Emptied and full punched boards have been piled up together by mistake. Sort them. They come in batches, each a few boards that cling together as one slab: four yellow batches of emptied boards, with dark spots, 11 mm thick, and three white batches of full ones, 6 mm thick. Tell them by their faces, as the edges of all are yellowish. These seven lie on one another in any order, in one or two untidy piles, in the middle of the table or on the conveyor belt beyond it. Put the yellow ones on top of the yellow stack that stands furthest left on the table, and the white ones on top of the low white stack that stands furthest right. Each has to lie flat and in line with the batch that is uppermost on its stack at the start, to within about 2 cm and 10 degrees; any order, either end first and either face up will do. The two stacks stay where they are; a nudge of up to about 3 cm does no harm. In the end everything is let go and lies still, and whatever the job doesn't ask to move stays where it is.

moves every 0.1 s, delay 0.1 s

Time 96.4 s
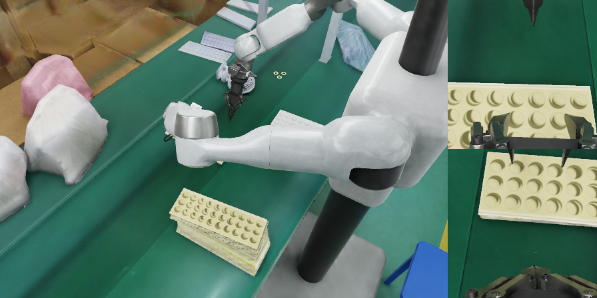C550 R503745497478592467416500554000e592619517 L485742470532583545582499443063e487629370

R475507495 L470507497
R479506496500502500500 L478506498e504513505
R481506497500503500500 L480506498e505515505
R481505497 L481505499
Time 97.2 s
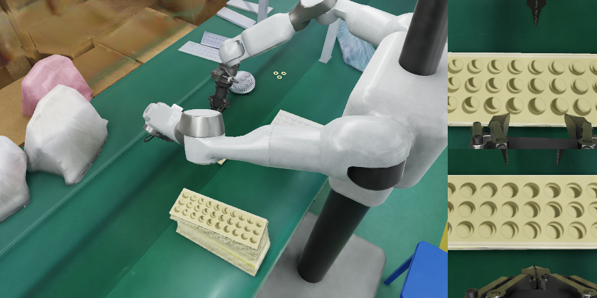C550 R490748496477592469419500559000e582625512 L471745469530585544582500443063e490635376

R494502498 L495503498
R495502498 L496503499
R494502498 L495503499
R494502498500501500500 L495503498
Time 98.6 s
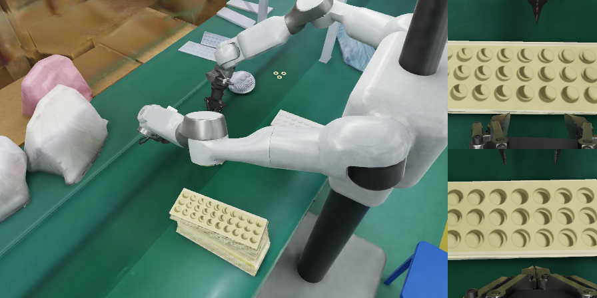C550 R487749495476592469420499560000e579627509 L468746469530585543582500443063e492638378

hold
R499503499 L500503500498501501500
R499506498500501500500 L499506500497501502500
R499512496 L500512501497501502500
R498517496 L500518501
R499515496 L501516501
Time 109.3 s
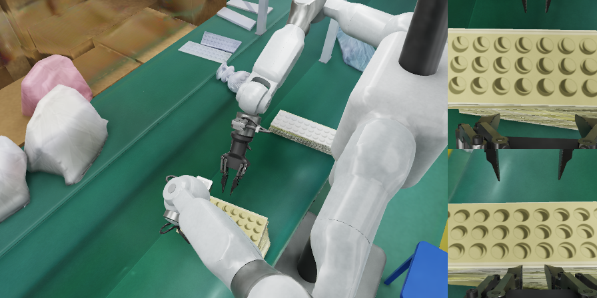C550 R504719393474578443409500542039e570616504 L491716363513595529592499461088e525616273

R500473504500500501540e504475504 L496474498
R500474505500500501539e504473502 L497476498
R499480504500500501524 L497481498
R500486503500500500511 L498486499
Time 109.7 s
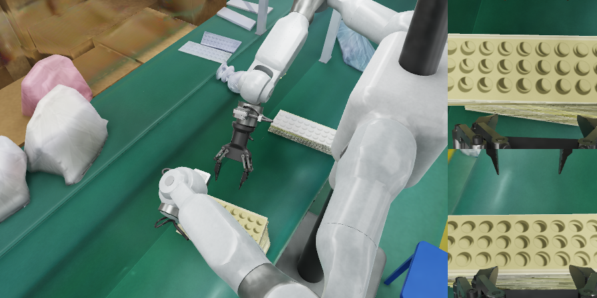C550 R505709395474578443409500542088e572609505 L490707362513595529592500461089e528617271

R500492501 L499493499
R499496500e499492498 L499497500
Re499494498
hold
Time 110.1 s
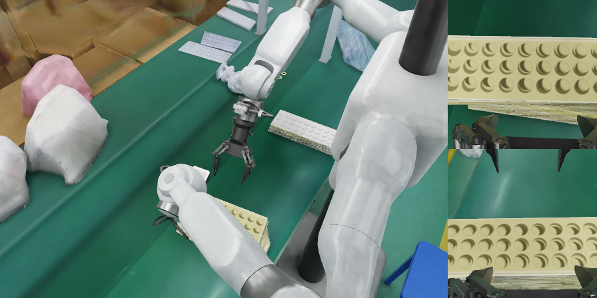C550 R505708395474578443409500542089e573606505 L490706362512595529592500461089e529617271

hold
hold
hold
hold
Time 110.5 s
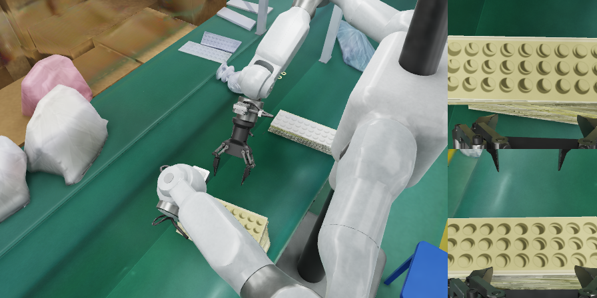C550 R505708395474578443409500542089e573606505 L490705361512595529592500461089e529617271

hold
hold
hold
hold
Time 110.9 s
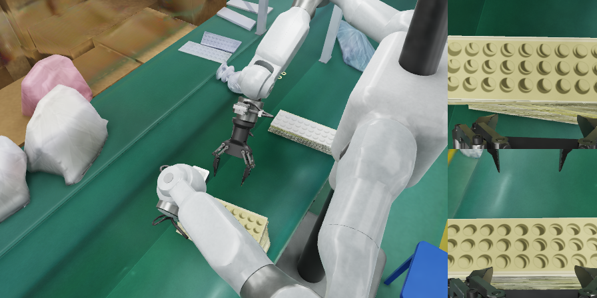C550 R505708395474578443409500542089e572606505 L490705362512595529592500461089e529617271

hold
hold
hold
hold
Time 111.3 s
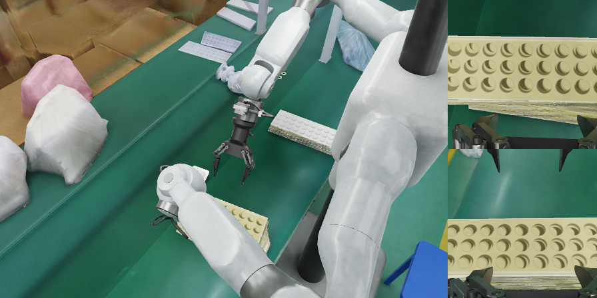C550 R505708395474578443409500542089e572606505 L490705362512595529592500461089e529617271

done
